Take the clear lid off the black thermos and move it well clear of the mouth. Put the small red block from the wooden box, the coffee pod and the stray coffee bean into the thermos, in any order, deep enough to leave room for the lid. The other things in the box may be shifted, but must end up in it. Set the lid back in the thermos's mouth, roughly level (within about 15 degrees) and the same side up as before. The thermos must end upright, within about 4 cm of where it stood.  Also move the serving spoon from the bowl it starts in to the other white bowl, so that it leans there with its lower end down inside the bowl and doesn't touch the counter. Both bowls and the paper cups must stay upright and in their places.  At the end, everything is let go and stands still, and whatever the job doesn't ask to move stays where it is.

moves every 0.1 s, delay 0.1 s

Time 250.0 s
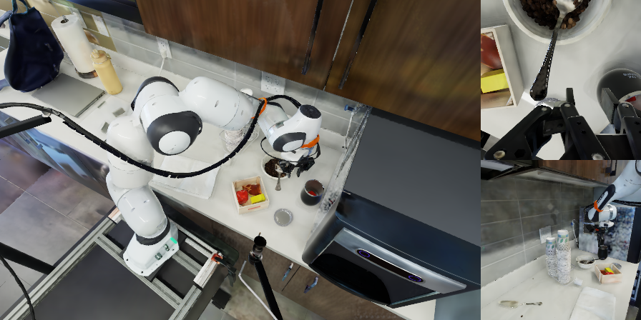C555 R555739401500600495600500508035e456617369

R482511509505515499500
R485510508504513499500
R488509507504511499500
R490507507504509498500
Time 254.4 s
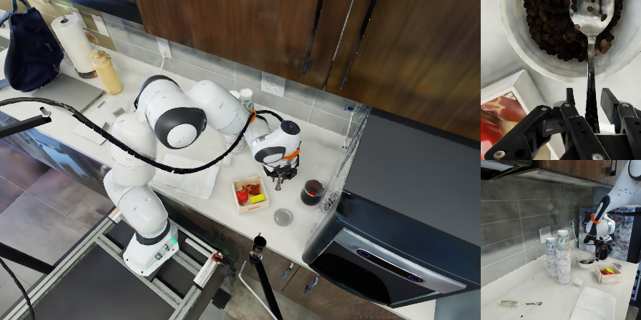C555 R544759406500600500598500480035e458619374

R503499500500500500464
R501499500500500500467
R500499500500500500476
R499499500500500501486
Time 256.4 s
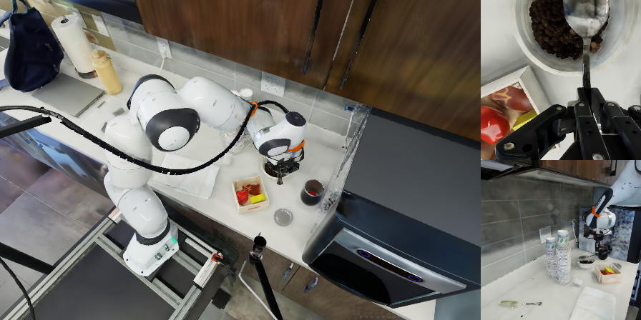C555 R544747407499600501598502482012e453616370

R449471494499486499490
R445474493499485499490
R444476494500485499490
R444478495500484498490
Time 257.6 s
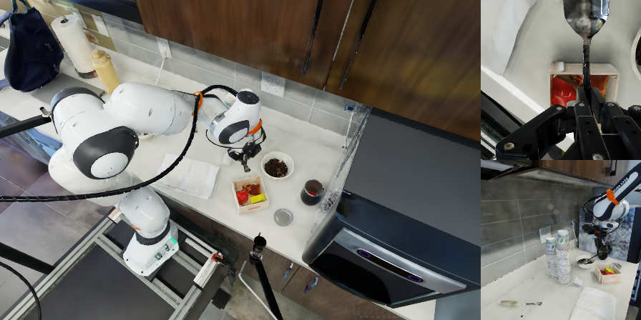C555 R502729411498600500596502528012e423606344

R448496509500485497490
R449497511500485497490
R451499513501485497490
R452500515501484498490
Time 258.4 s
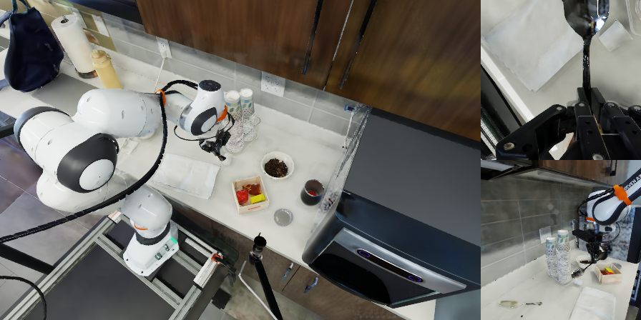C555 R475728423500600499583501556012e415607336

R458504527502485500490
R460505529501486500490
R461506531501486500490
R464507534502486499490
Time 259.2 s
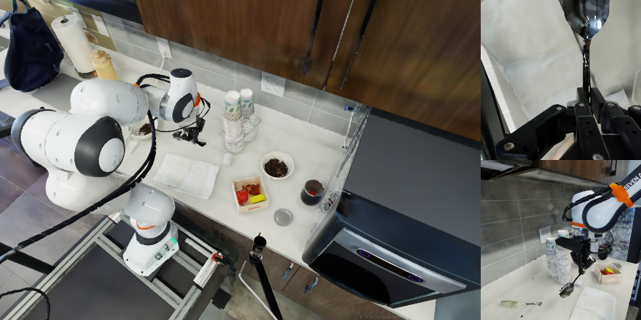C555 R453729438500600499564501577012e416607341

R469511545501486500490
R469511545501486500490
R469512546502486500490
R469512546502485501490
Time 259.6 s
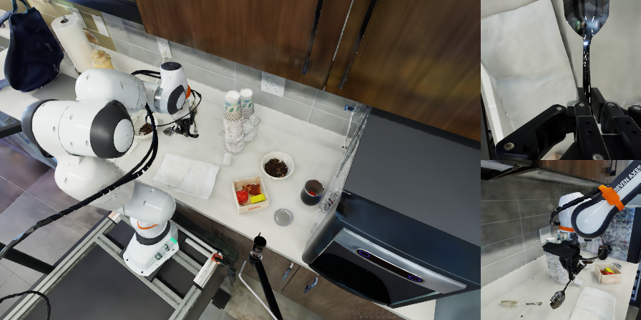C555 R443731449500600498551501586012e419606349

R469513546502485501490
R469513546501485500490
R469514546501486500490
R469515546501486500490
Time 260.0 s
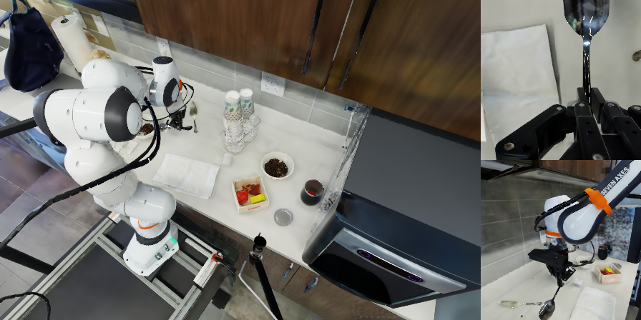C555 R433733460499600499538501593012e421607359

R470516545502485499490
R471517545502485499490
R470518543502485498490
R469519543502485498490
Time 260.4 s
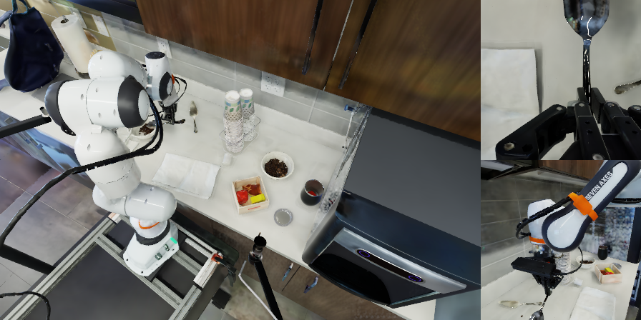C555 R424736471499600499524502597012e422609370

R468520542502484498490
R467528535502488499490
R468534528502491499490
R470537521502494499490
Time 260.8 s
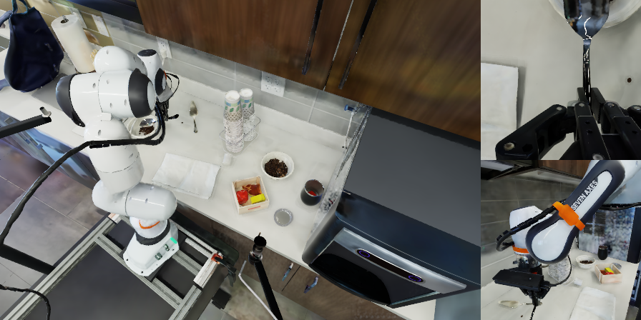C555 R412742481499600499509502600012e423613381

R478531516502497498490
R482527512
R484523511502501498490
R486521509502502498490
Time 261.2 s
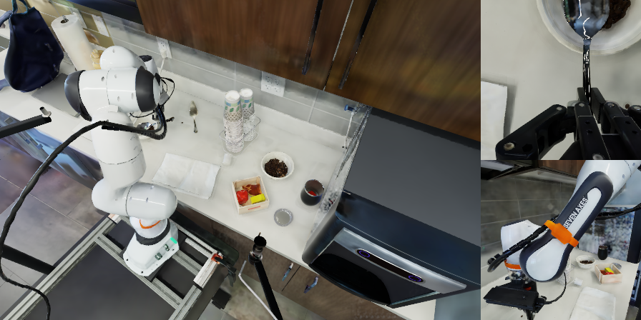C555 R407749482498600498505502600012e423616387

R487518508503502498490
R489517508503502498490
R491515507503502498490
R492513507503502498490
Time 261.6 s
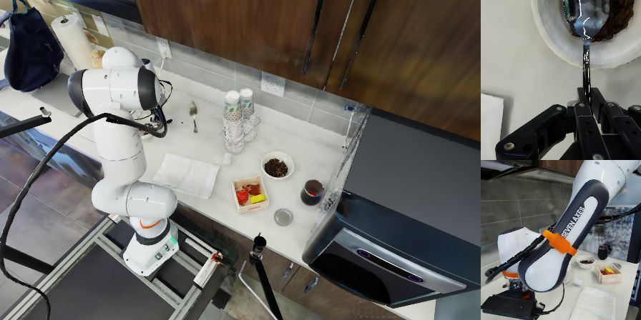C555 R404753483498600497505503600012e422618391

R492513507503502498490
R493511507503502498490
R493511507503502498490
R494511507503501498490
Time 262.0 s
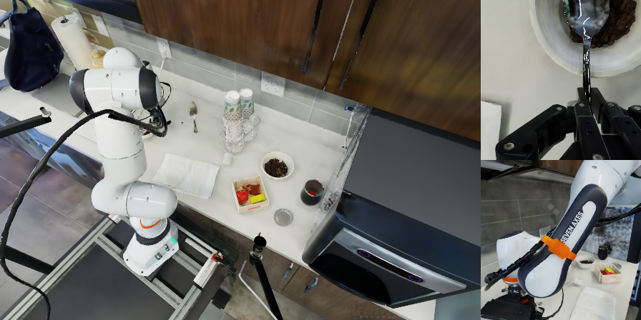C555 R402756483498600497505503600012e422619393

R495509506503501498490
R496508506503502498490
R497506506503502498490
R498505506503502497490
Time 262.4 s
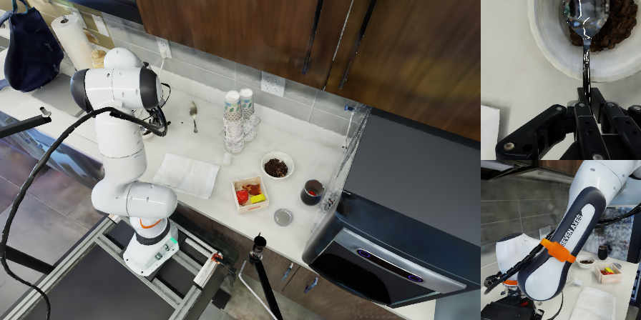C555 R401757483498600497505503600012e422620393

R498505506503502497518
R498505505503502498518
R498505504502502498518
R500504502501501499510
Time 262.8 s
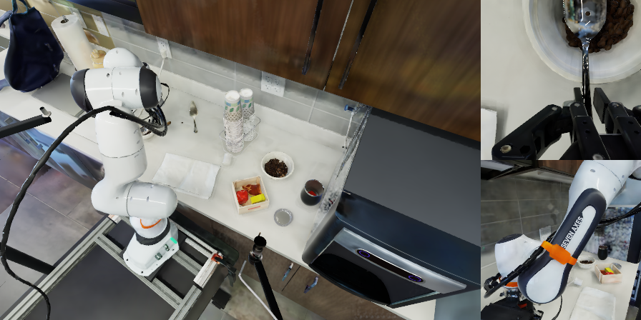C555 R401757484499600499506501600024e422620394

R501502501
hold
hold
hold
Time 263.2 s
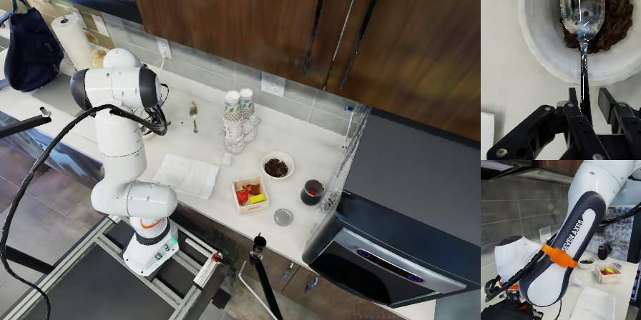C555 R401758485500600500507500600030e421620394

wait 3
R500487499
R500475499
R504461501500498500500
R509450501499496500500
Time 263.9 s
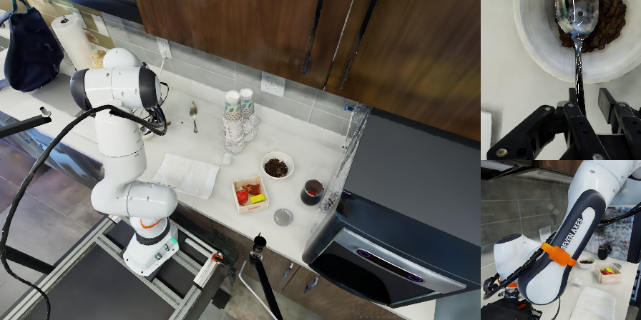C555 R401756486500600501507499600030e421620394

R518454508498493500500
R525463514498491501500
R530482521497489502500
R532499525497489502500
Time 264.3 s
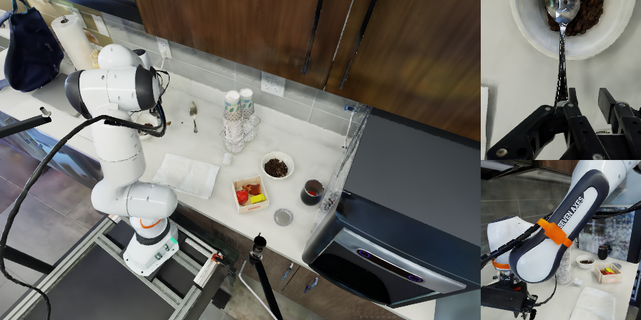C555 R406744491502600503502497600030e422617390

R530515525496488503500
R527526526496488503500
R525536522496488503500
R523538519497488502500
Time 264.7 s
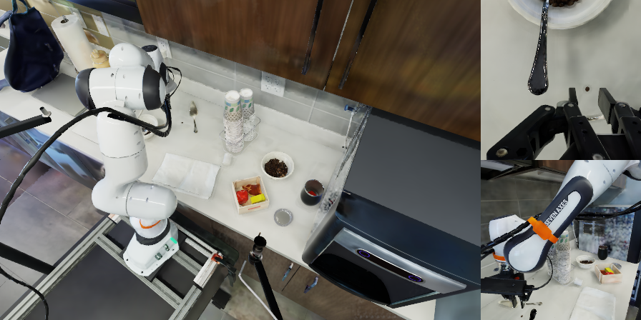C555 R416748499501600501491499600030e425621396

R517530514498490502500
R513527511499491501500
R510522508500492501500
R509520506500492501500
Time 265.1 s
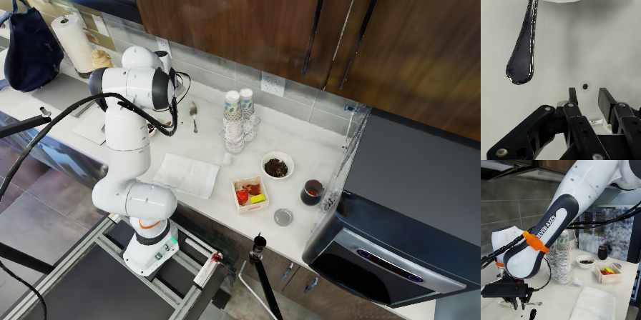C555 R421756502501600499485501599030e428626402

R508518505500493501500
R508514504500494502500
R507512504500494502500
R506510504500494501500
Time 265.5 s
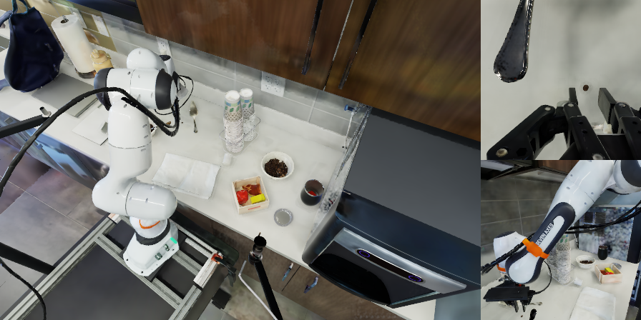C555 R423761502501600499481501598030e429629405

R506510504500495501500
R505510504500495501500
R505510503500495501500
R505509503500495502500
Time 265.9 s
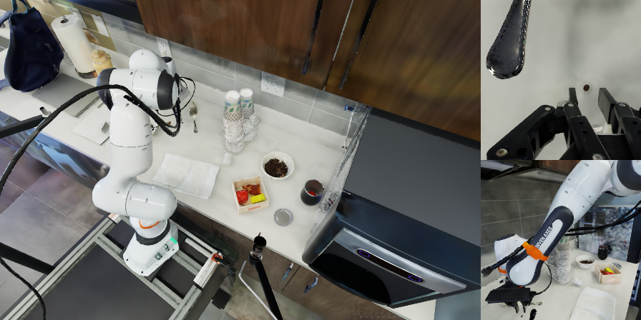C555 R424764503501600499479501598030e429631406

R504506503501496502500
R504503503501497502500
R503502502500497501500
R502501501500497501500
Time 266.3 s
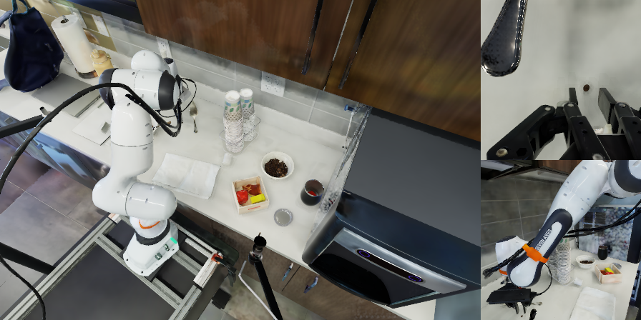C555 R424765503501600499477501597030e430632407

R502501501500497501500
R502501501500497501500
hold
hold
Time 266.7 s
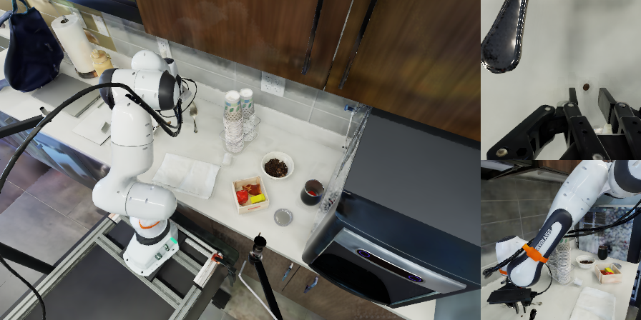C555 R425765503501600500476501597030e430632407

hold
R498500500
R497500500
R497499500
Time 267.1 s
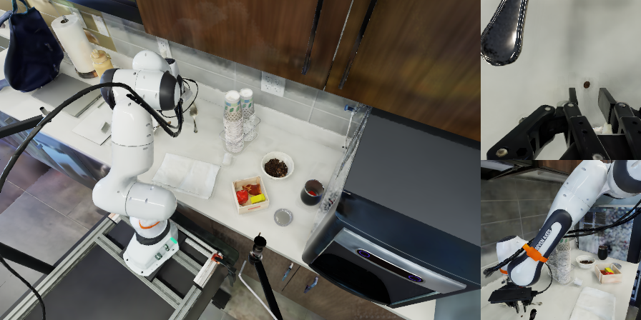C555 R426766504501600499474501597030e431632407

R498499500
hold
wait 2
R500506500500501501494
R499511501500501501494
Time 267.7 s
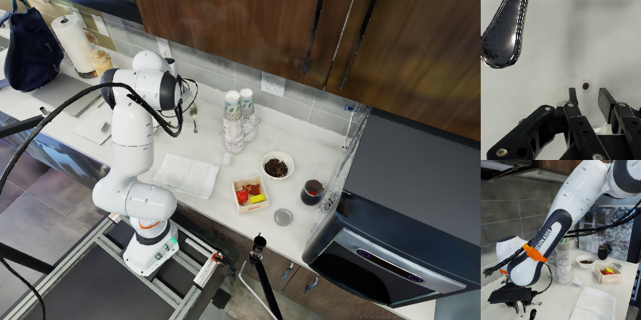C555 R425766504500600500474500597028e431632408

R499515502
R499516503
R500513503
R500511503
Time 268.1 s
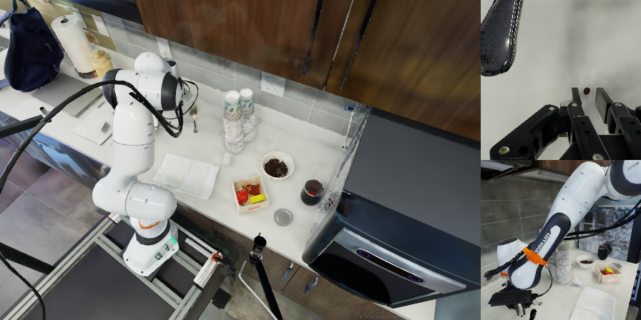C555 R425770504499600500475500597024e431634409

R501510502
R501510502
R502510502
R502507501
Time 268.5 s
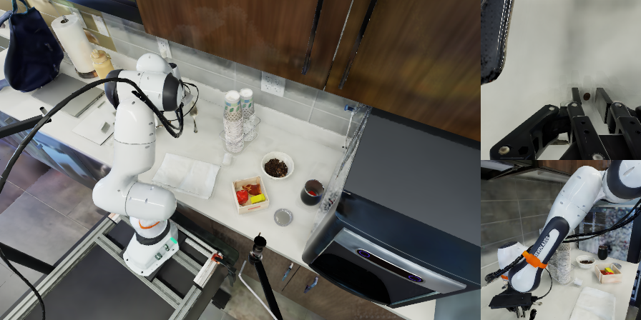C555 R424772504499600499475500597024e432636411

R502504501
R503502501
R503501501
R503501501
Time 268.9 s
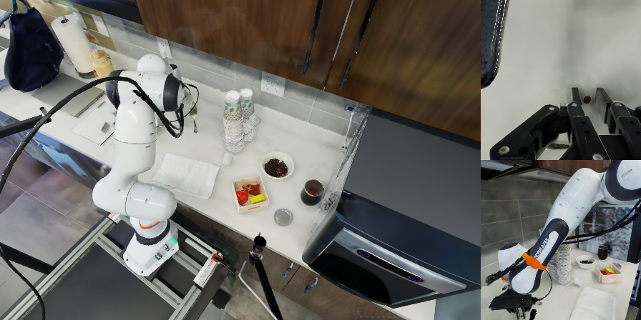C555 R424773504498600500475500597024e432636411

R502501501
hold
hold
R500501500500500499476
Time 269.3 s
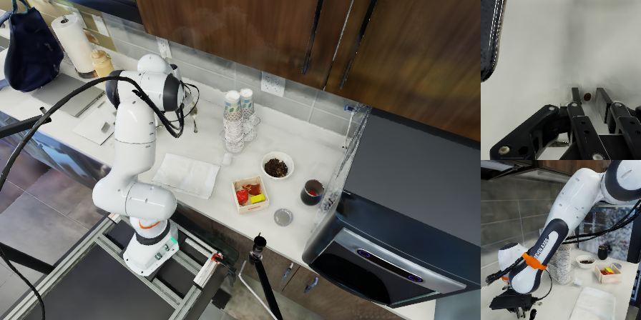C555 R425773505499600500475500597024e431636411

R500500500500500499476
R501501499500500499479
R501501499500500499488
R501500499500500499493
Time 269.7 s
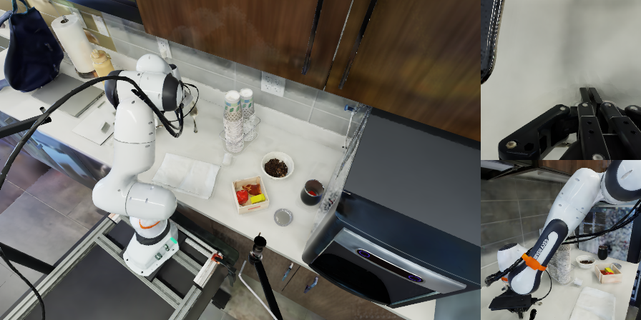C555 R425774505500600500475500597007e431637411

R501500499500500500493
R504491495500502500493
R507481492
R516475481499505499493
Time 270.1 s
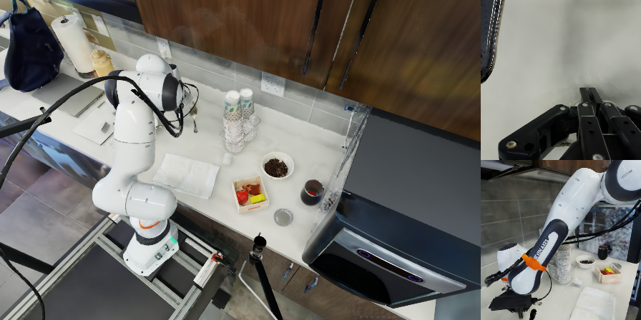C555 R425773505500600500475500597007e431636411

R523470470499507500493
R527469459498509500493
R528470451498510500493
R527471447498510500493
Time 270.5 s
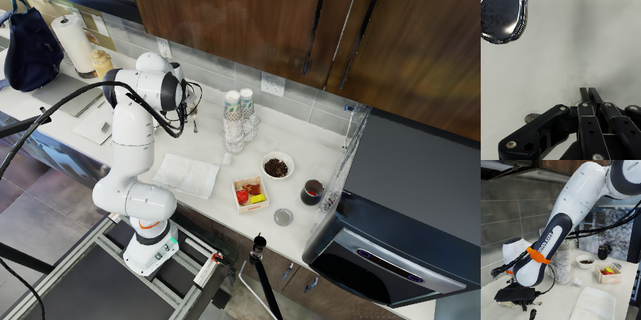C555 R433768500502600500481500598007e432631406

R524473446499510501493
R522475446499510501493
R521477446500511501493
R521479446500511501493
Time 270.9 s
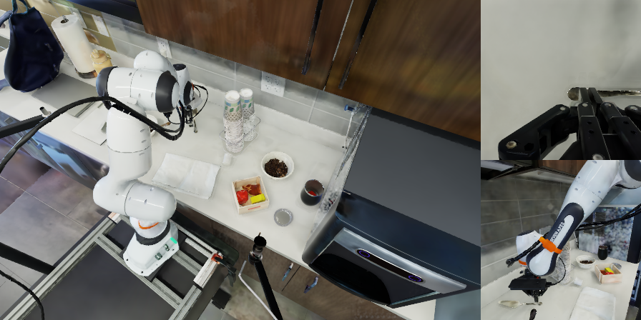C555 R441763489502600498489502599007e433624399

R521480446500510501493
R521482446501510501493
R520482447501510500493
R520483446501510500493
